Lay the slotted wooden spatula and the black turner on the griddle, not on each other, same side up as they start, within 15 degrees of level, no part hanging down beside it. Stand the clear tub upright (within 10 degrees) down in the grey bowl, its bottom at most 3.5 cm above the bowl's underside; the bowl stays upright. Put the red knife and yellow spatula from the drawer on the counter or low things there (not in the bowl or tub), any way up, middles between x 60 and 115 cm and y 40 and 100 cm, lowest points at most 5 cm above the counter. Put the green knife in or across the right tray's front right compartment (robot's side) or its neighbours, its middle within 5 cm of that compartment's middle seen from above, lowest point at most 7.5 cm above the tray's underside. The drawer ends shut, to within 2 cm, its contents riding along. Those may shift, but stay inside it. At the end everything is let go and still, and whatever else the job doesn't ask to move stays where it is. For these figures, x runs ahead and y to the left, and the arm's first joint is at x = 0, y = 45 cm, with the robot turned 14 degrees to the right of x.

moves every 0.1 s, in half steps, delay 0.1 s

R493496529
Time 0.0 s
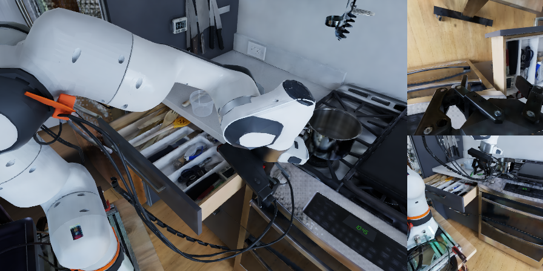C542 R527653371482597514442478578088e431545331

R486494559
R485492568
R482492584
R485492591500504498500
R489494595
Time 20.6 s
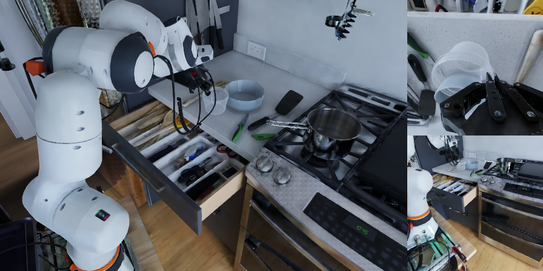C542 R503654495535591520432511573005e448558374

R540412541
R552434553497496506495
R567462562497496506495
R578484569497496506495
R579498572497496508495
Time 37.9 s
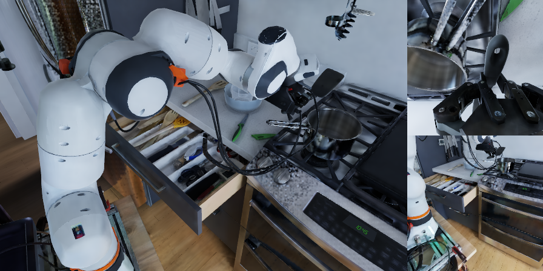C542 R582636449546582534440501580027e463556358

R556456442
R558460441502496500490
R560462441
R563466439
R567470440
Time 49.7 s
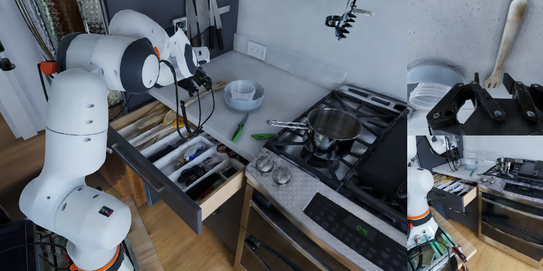C542 R499660515535585539428497569049e449565384

R476516510494500497500
R479516507493500495500
R479514505493500495500
R481512503495498495500
R486510500494498497500
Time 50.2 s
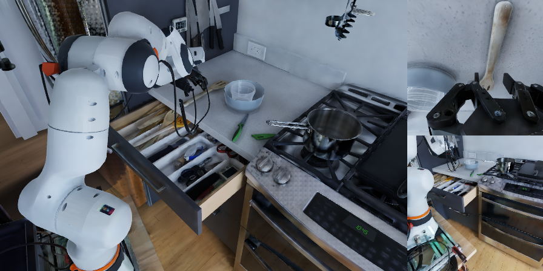C542 R495662519534585539428497569049e448567386

R488512498494498497500
R488512498494500497500
R486514498494500497500
R487512496494500497500
R491510492495498495500
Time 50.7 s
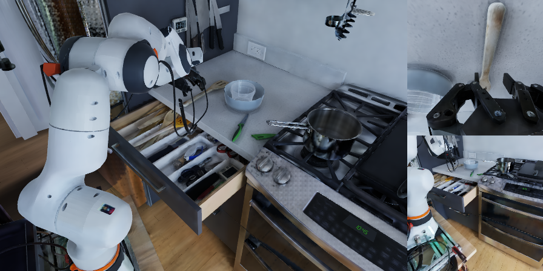C542 R493663520534585539428497569049e447568388

R496506489495498495500
R498506488495500495500
R498504488494500497500
R496504489494500497500
R495504491
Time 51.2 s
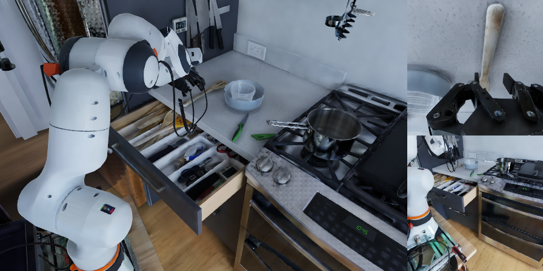C542 R492664520535585539428498569049e447568388

R495502493
R495500495
R497498495
R499498496
R498498498
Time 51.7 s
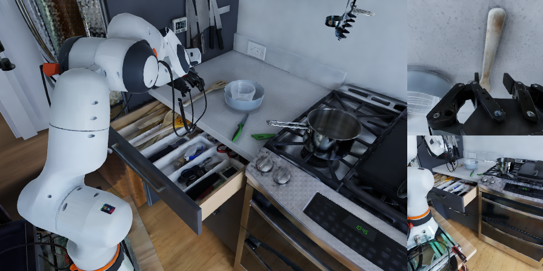C542 R492664520536586537428500569049e447568388

R498498498
R500496498
R501496496
R501498496
hold
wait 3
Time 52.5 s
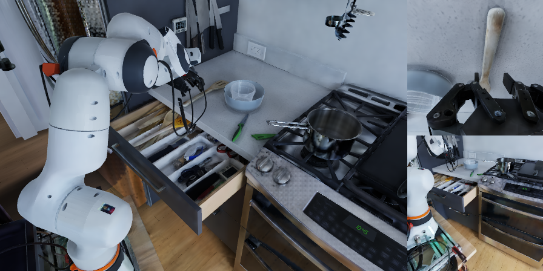C542 R492664520536586537428500569049e447568388

hold
hold
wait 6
R500516500
R502530502
R502536502
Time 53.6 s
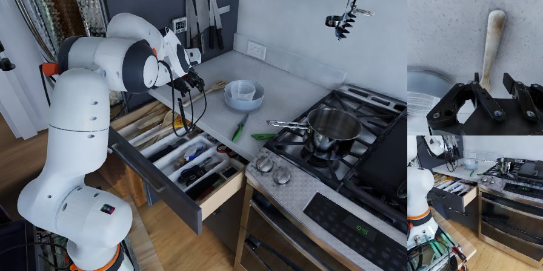C542 R492665519535586537428500569049e447568388

R503540507
R504538513
R506536515
R506534515
R505526517
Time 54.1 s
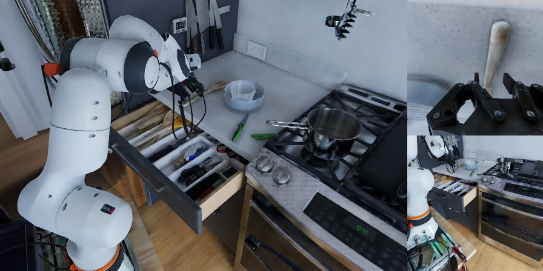C542 R491670517535587535428501569049e447569389

R503526517
R503524517
R503526517
R503522517
R503518517
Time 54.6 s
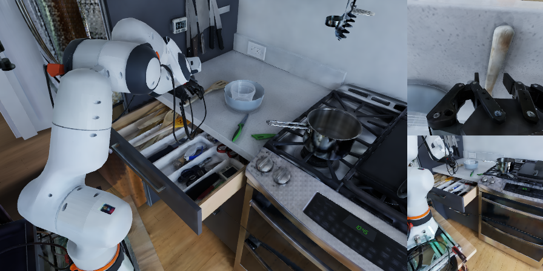C542 R492673517535587536428501569049e448570390

R501514516
R501510516
R502508514
R502506512
R504500511
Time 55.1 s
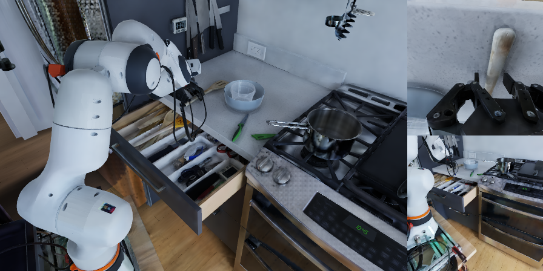C542 R491675518535586537428500569049e448571391

R505498509
R505496509
R503498505
hold
hold
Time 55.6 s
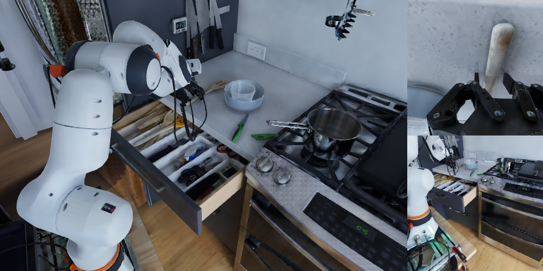C542 R492675519535586538428500569049e448572392

hold
hold
hold
R500500498498500500460
R500500498498500500460
R500500498498500500460
